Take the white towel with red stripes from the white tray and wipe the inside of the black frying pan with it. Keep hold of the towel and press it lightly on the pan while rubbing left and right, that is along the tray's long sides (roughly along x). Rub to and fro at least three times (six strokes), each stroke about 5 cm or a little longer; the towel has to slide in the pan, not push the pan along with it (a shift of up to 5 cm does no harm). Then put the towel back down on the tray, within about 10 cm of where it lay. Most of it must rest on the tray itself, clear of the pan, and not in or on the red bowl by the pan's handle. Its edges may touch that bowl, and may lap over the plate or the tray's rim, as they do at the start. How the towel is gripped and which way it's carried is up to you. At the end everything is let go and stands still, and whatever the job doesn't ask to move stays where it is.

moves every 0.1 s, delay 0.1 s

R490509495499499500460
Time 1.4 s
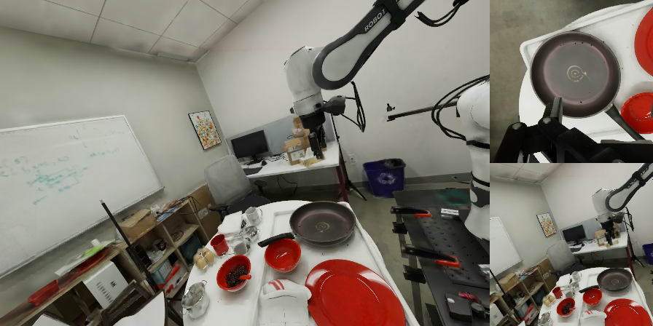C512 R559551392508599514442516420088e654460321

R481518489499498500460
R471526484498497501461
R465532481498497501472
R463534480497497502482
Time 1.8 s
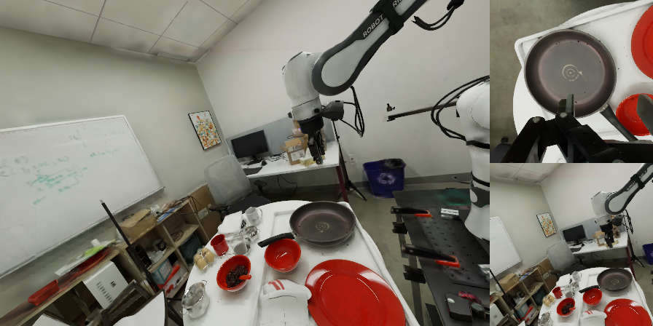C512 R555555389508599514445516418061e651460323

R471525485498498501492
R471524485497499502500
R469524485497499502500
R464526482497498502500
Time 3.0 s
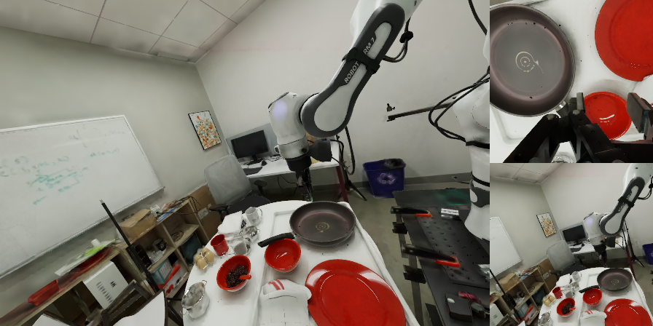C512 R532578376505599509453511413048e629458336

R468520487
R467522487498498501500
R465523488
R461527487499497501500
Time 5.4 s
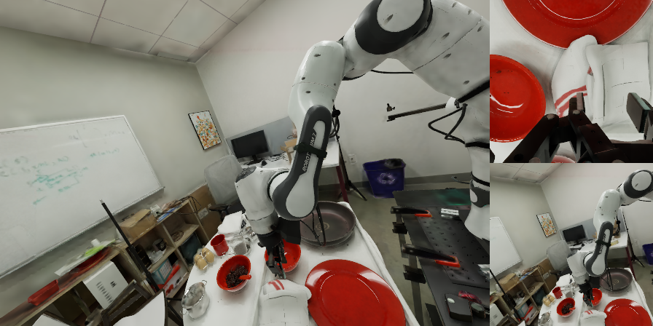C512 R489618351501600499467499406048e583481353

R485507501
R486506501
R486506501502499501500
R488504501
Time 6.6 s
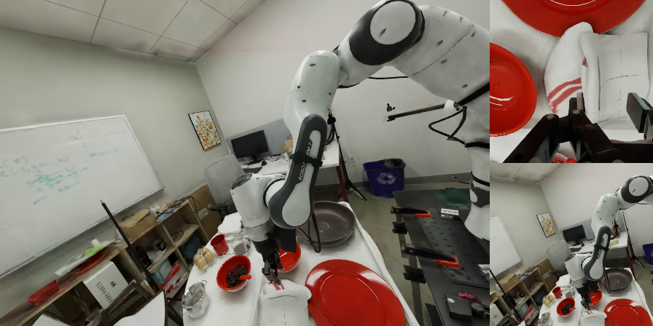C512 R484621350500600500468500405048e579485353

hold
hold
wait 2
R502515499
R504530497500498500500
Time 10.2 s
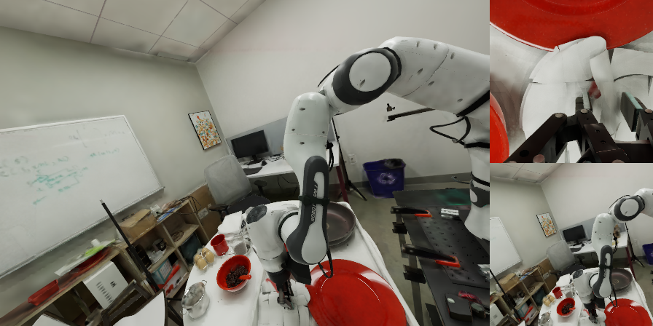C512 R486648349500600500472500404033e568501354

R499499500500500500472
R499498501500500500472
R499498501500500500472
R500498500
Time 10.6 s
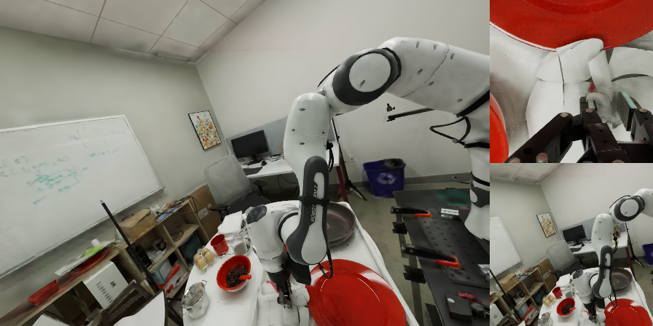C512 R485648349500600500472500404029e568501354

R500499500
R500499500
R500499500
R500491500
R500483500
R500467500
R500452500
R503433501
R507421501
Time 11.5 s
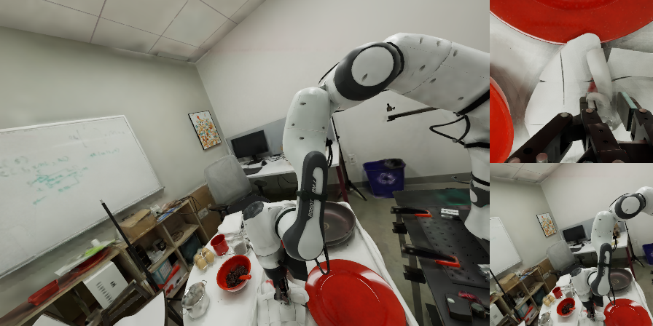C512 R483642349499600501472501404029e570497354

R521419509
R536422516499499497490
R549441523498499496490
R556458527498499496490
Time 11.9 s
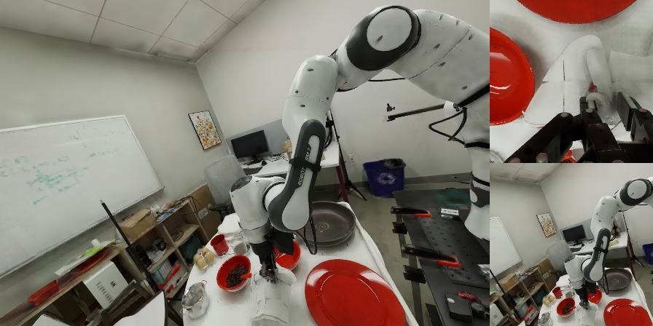C512 R481619353497600502471501404028e579486353

R559471528498498496490
R559483529498498496490
R558489529498498497490
R556493528498499497490
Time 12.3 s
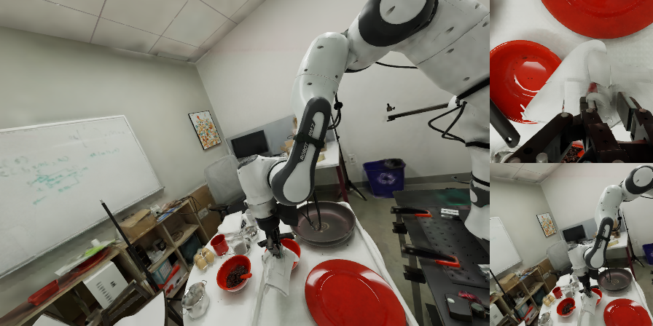C512 R492611363498600502471501404028e588477355

R545495518498499498490
R543495518
R543496520
R547496525
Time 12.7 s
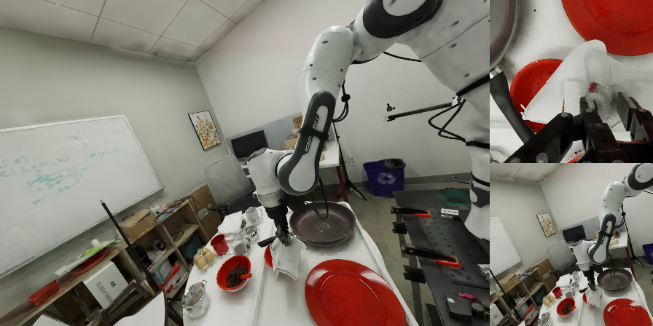C512 R501610372500600502470502404028e594473356

R540496519
R542496521
R543496522
R547496526
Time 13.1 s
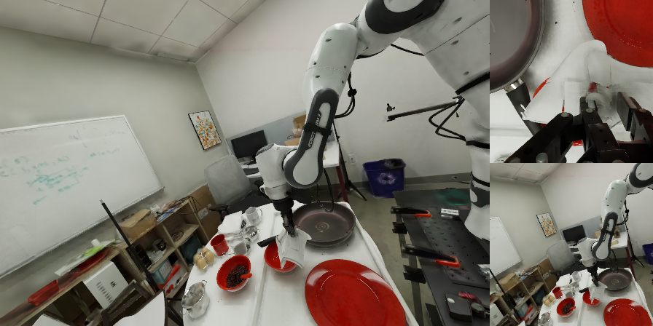C512 R509610380500600501470501404028e598471357

R540496519
R541496520
R542496521
R546496525
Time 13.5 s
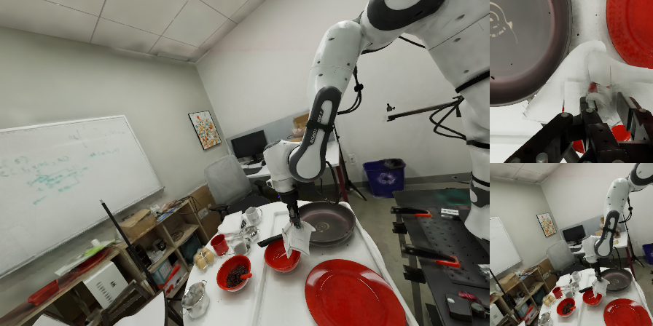C512 R518610388500600501471501404028e602469358

R539496518
R539496519
R541496520
R544497524
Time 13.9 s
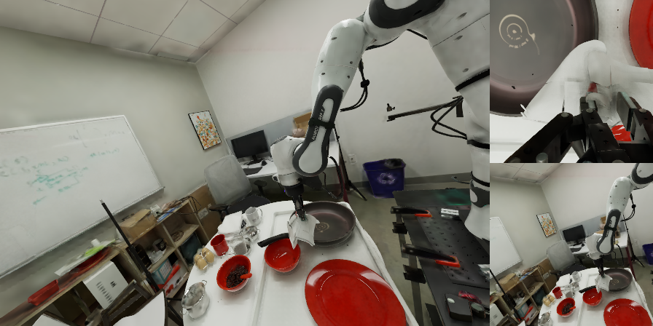C512 R526610396501600501471501404028e606468359

R538497518
R539498518
R540499519
R543501523
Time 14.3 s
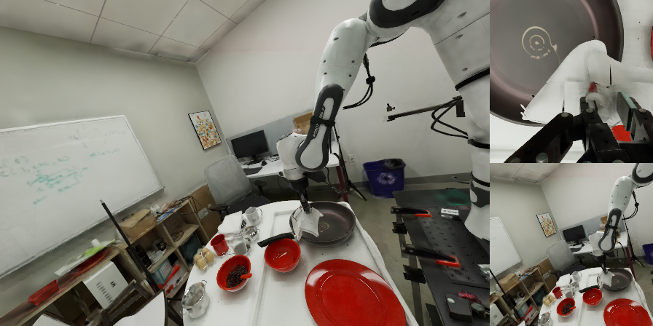C512 R534610405501600501471501404028e609467361

R536500516
R535506517
R535511517
R537517521
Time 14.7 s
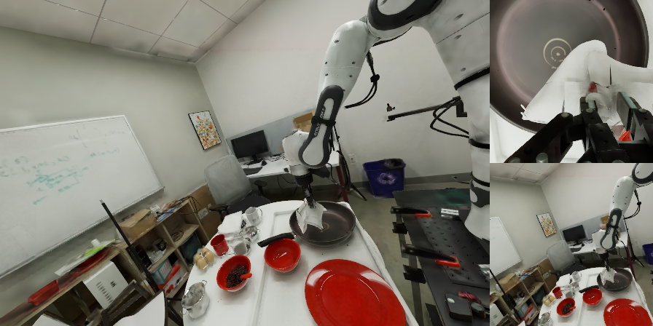C512 R542611413501600502471502404028e611467363

R530515514
R526524513
R523532512
R523539514
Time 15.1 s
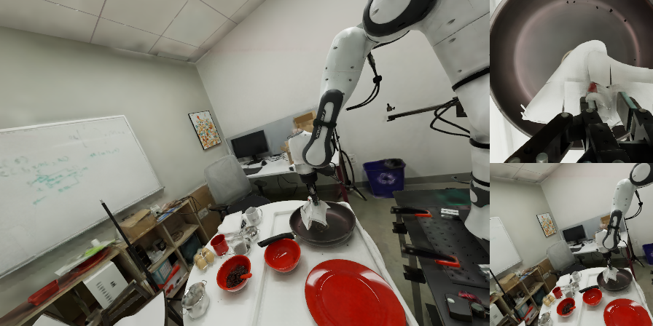C512 R549615420500600502470502405028e611468366

R519532511
R515536511
R511539511
R510543511
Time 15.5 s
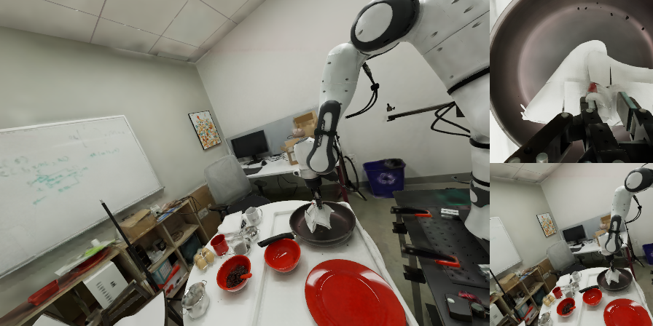C512 R553625424500600501470501405028e608473373

R509537509
R508534508
R507529507
R506525506
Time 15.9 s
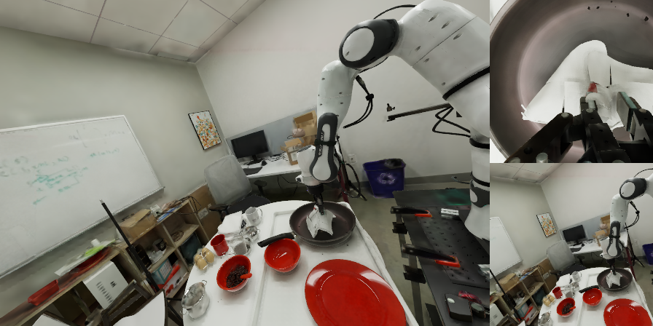C512 R555635426500600501470501405028e604479379

R506522505
R506519503
R506517502
R506514502
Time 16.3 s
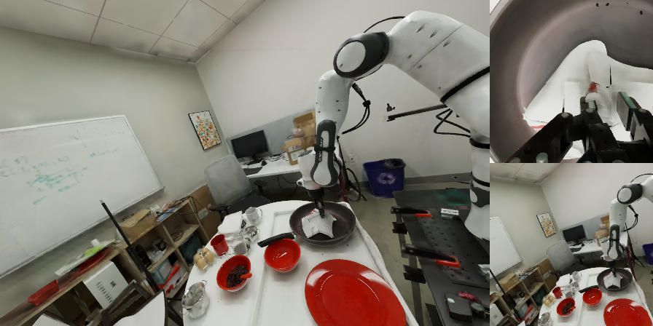C512 R555641428500600501470501405028e601483383

R507513501
R507512501
R507512501
R507510500
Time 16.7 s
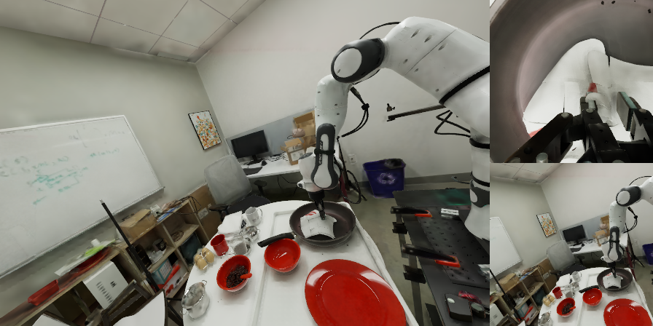C512 R555644429500600501470501405028e600486385

R507508499
R507506498
R507504498
R506502498
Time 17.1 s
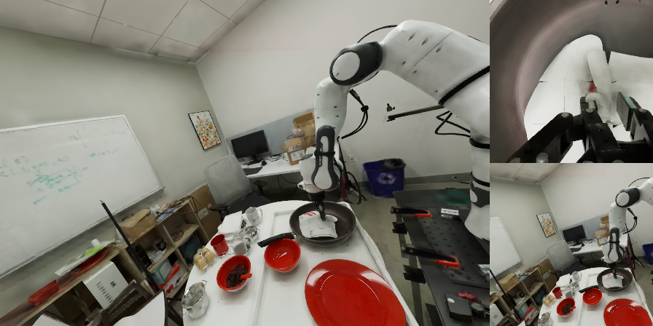C512 R555646429500600501470501404028e600487386

R505501498
R503500498
R502500498
R501499497
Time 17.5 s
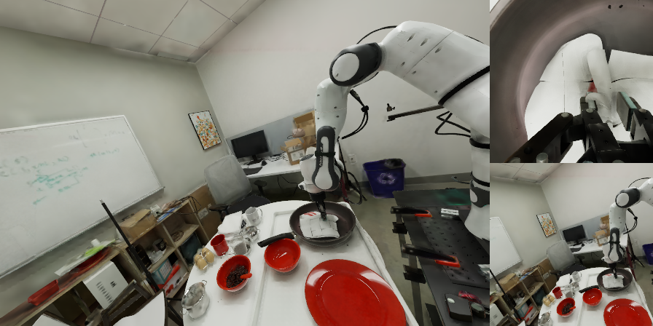C512 R556647430501600500472501404028e600487386

R501499497
R500499497
R500499498
R500499498
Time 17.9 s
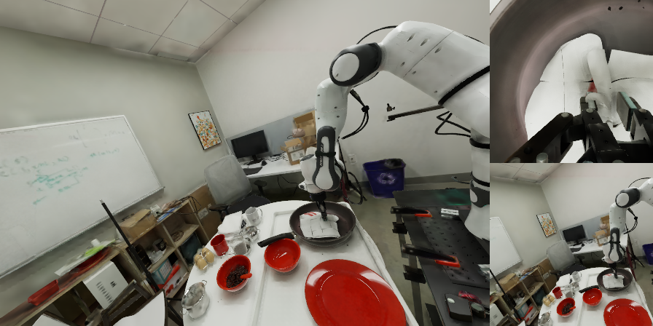C512 R557647429500600500472500404028e600487386

R500498498
R500498499
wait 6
R503501510
R506505520
R508508529
R508512534
R501515517
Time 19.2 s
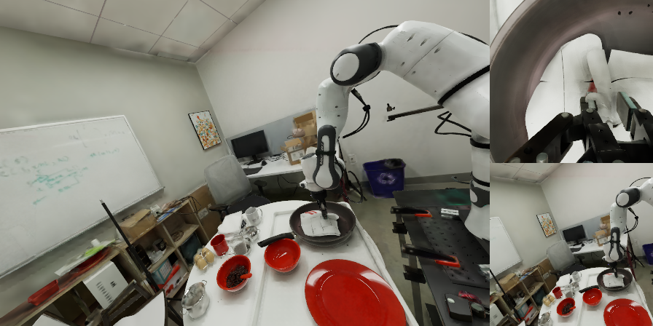C512 R559646433500600501471501404028e602487387

R494517497
R487516477
R483515464
R482514458
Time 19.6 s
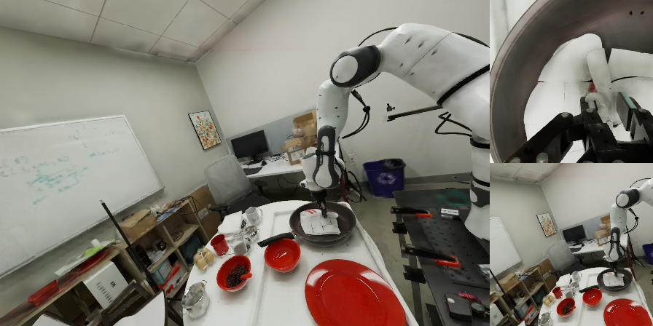C512 R559647433499600501472500404028e602488388

R485513456
R489512456
R499511478
R507510498
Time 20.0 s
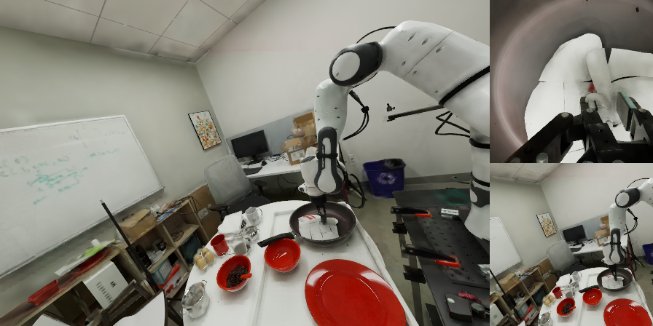C512 R553647423498600501473500404028e599487385

R513509520
R517509535
R518508543
R517510544
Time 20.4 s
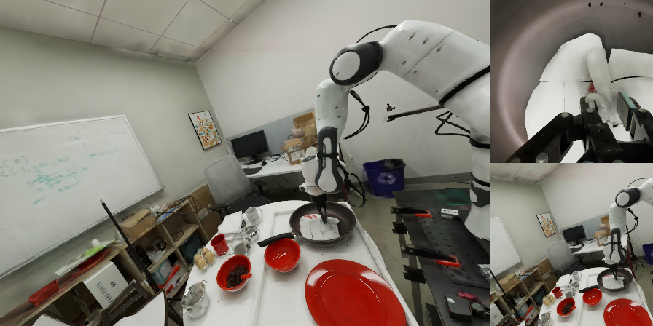C512 R556647426499600501472501404028e600487386

R512512541
R501514518
R492515497
R486515477
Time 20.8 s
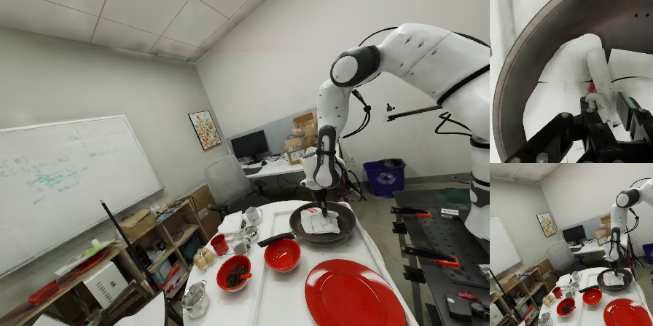C512 R560647436499600501471501404028e603488389

R483514464
R483513457
R485512455
R490511455
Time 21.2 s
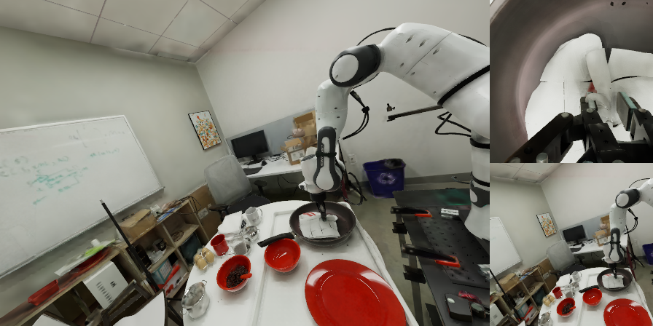C512 R555647429498600501473500404028e600488387

R499510478
R507509499
R513509521
R517509535
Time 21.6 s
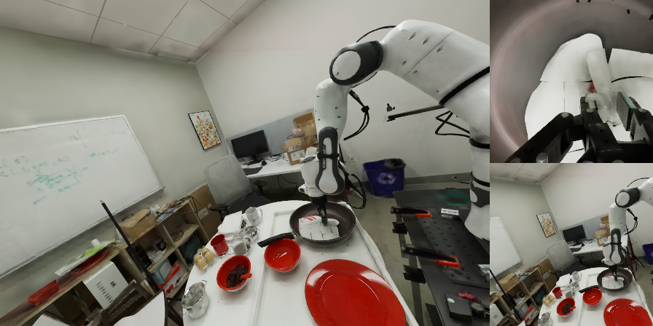C512 R553647422499600501473500404028e598487385

R518509543
R516510544
R511512542
R501513519
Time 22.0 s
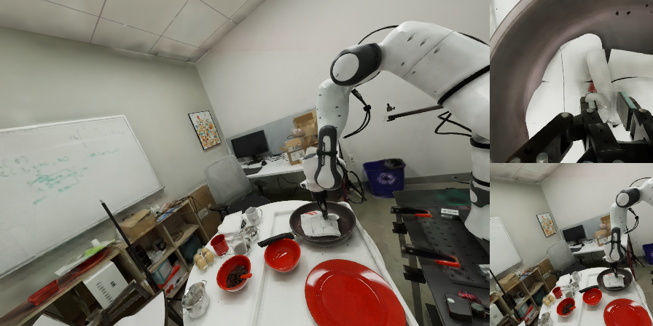C512 R559647433499600501471501404028e602487388

R492515497
R486516476
R483516464
R483516457
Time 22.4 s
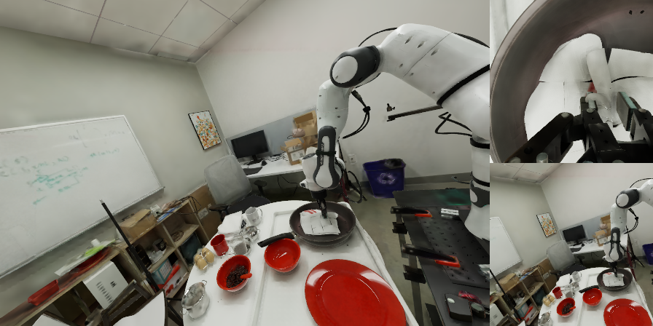C512 R559647434499600501472500404028e602488389

R486515455
R490514455
R500513476
R507512497499502498490
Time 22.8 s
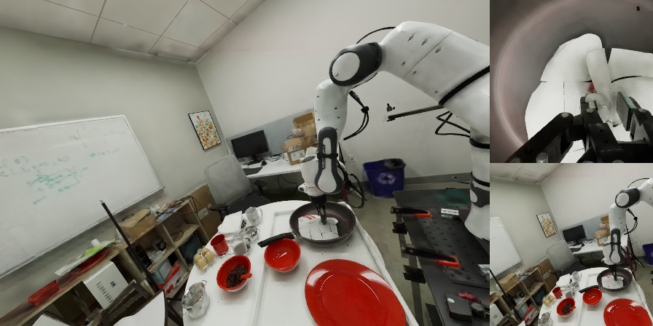C512 R553647424498600501473500404028e599487385

R513511519
R517511534
R519511542
R517512543
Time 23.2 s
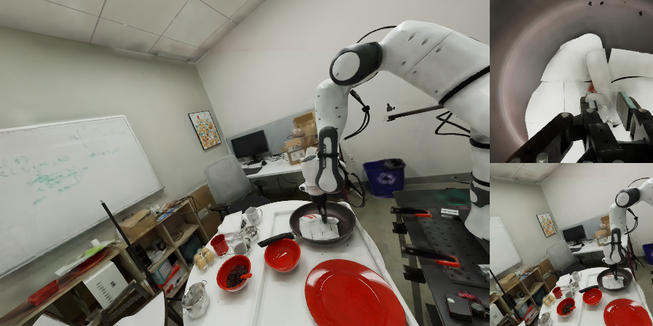C512 R556647427498600501472501404028e600487386

R512514540
R501514517
R493514496
R488515479
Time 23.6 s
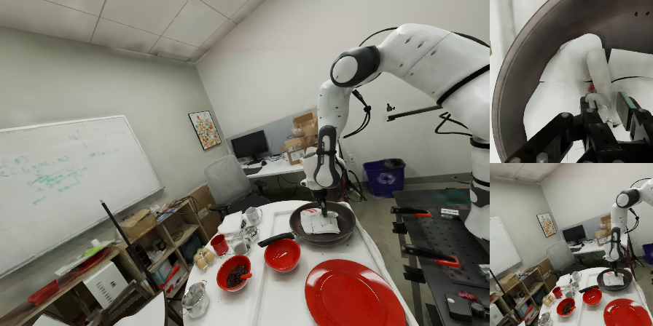C512 R560647436498600501471501404028e603488390

R486514471
R486513467
R489512466
R493512469
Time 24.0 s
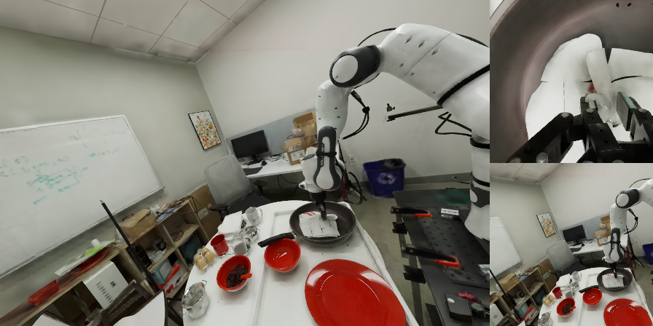C512 R556647430498600501473500404028e601488388

R497512474
R499511478499502498490
R500511481499502498490
R500510483499502498490
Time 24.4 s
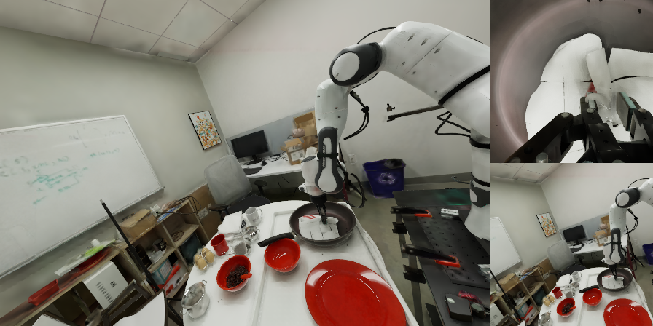C512 R554648425498600500473500404027e599487386

R500510483499502498490
R500510483500502498490
R500510484500502498490
R500510486
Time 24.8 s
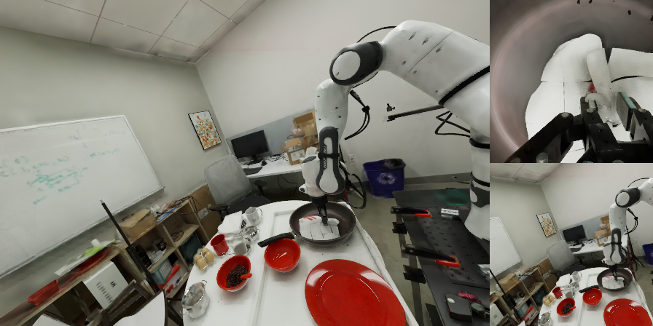C512 R553648422498600500473500404027e599487385

R500509487
R500509488
R500509490
R500500500500500500490
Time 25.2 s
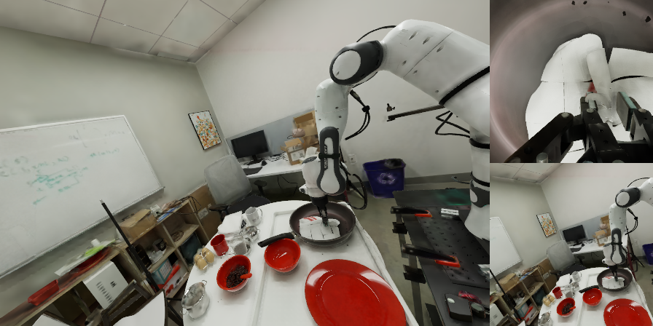C512 R553648421498600500473500404027e598487384

R500500500
hold
hold
hold
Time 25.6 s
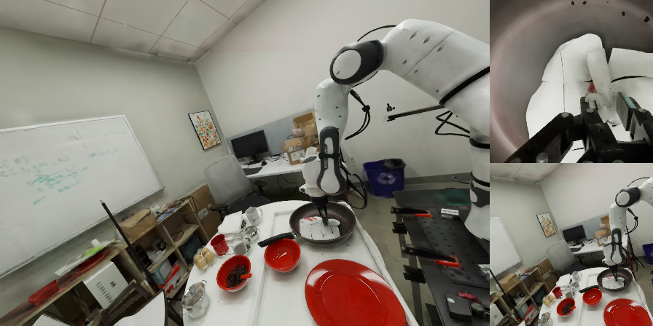C512 R553647421498600501473500404027e599486384

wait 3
R500487500
R500473500
R500452500
R502434499
R500422495
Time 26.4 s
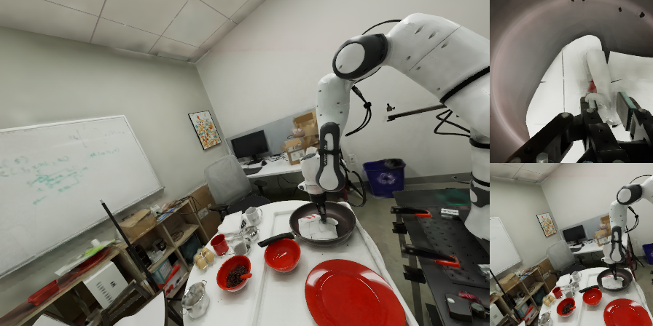C512 R552641421497600501473500404027e602482382

R498417490
R488424477
R479433465
R473454459
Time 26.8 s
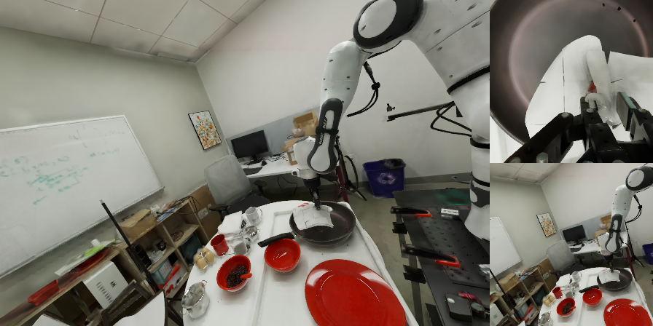C512 R549620420497600501474501403027e610471370

R470471457
R469484458498503498490
R467492460498504498490
R466495462498504499490
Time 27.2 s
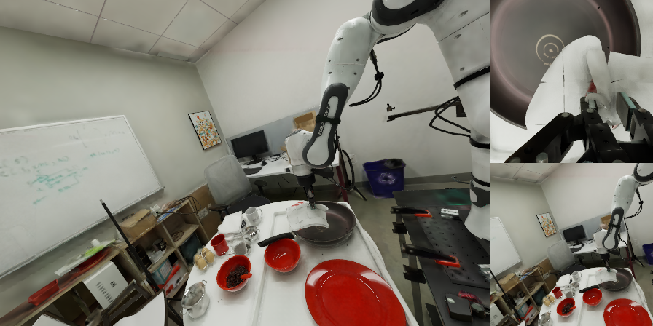C512 R540611407498600501476501403027e612466361

R463495464499503499490
R472496477499503499490
R470497477499503498490
R468498476499503498490
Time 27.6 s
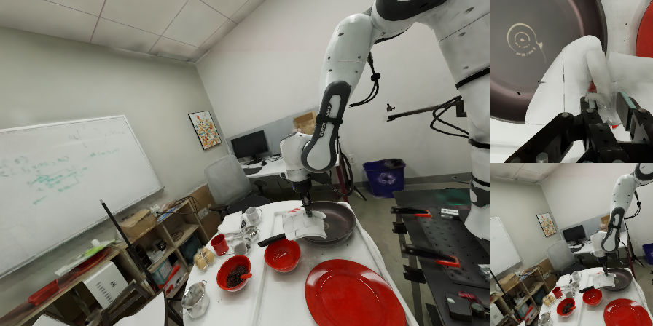C512 R532610397497600501475500403027e610466358

R463499471499503498490
R469500478
R467501477
R466502476499502498490
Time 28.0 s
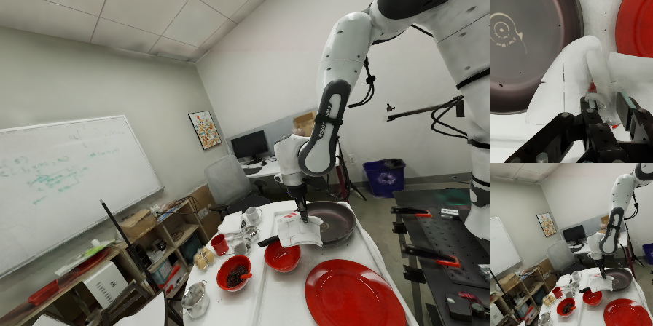C512 R525609389497600501474500403027e607466357

R461502471499502498490
R468502477499502498490
R467502476499502498490
R465502475500503498490
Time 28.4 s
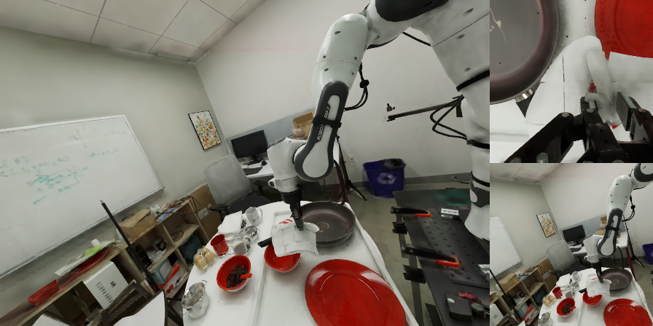C512 R517609381497600500475499403027e604468356

R461502470500503498490
R468503476500503498490
R467503475499502497490
R466503474499502497490
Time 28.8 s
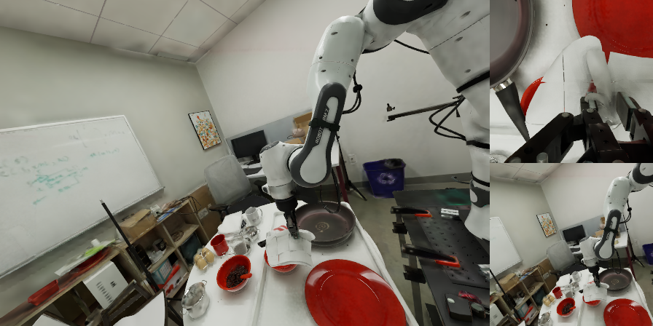C512 R509609373498600500474500403027e600470356

R461503470500502498490
R468503477500502498490
R467507475500503498490
R466510474500503497490
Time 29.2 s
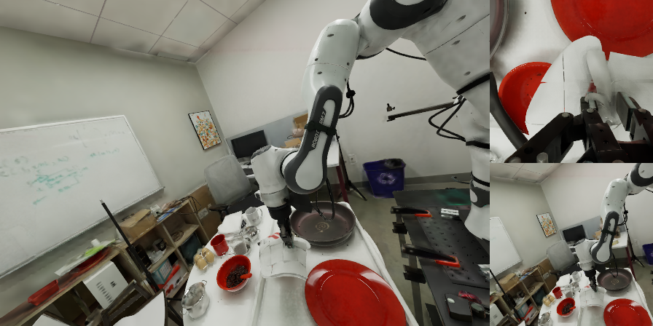C512 R501609365498600500474499403027e595472355

R461512470500503497490
R461522470500502497490
R463531472500502498490
R466538476500503498490
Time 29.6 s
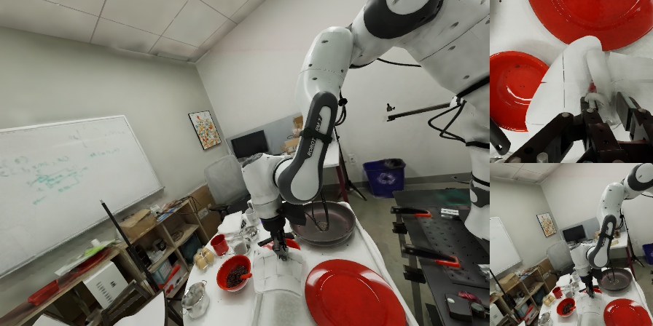C512 R493612356498600499474499403027e589476354

R473546484501503498490
R476551491501503499490
R479552495
R482541497
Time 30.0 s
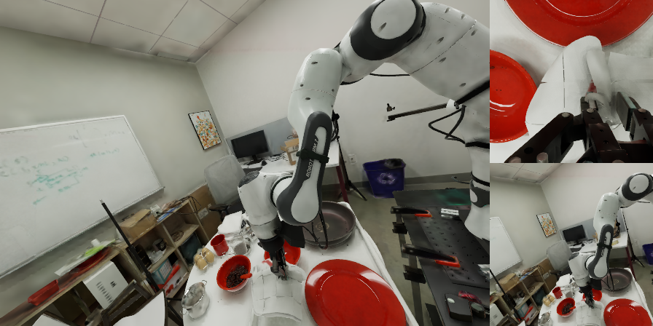C512 R489623350500600499474499404027e581484355

R484536499
R486530500
R487526500
R488524500
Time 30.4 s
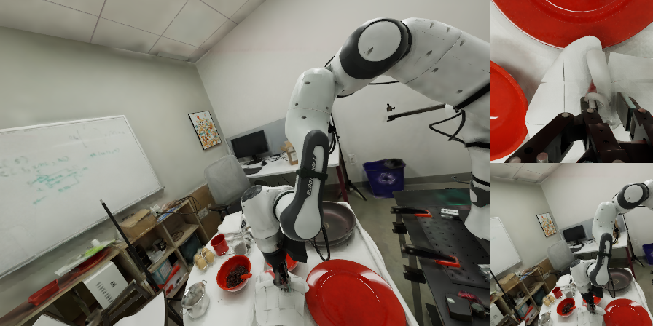C512 R488633350500600498473498404027e575490356

R489522500
R489519500
R489517500
R489516501
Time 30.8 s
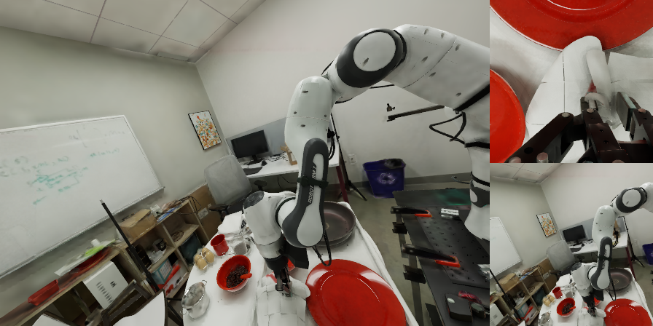C512 R487638350500600498473498404027e573494356

R490516501
R490516501
R490513500
R490510500
